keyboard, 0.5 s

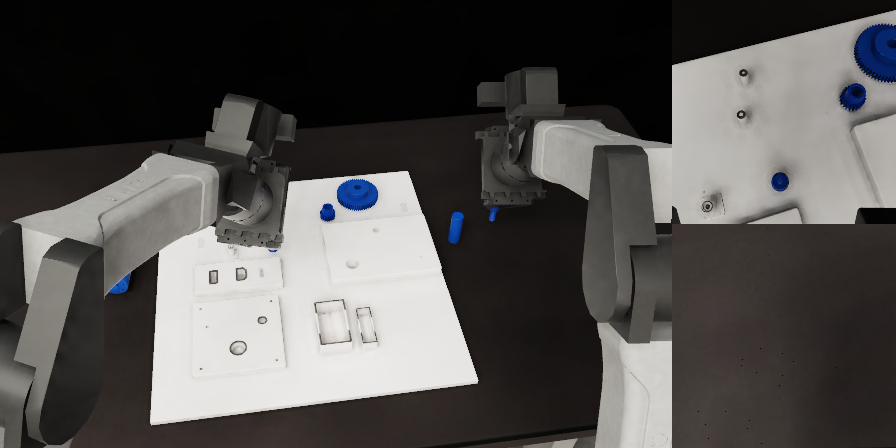R 226 649 679, -2 75 66, 100 0 2, 10. L -94 630 585, 10 77 63, 99 0 -15, 26. Camera 706, 0 71 70, 100 0 0

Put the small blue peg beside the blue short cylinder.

R> f7 x10 L> x1
